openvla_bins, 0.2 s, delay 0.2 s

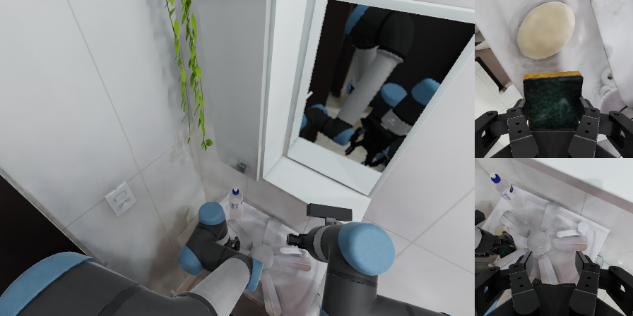R 180 223 649, -7 30 95, 99 15 3, 54. L -48 374 914, 10 74 67, 92 -32 22, 55. Camera 958, 0 -70 -72

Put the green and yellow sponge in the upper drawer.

128 128 128 128 128 128 162 128 128 128 128 128 128 45
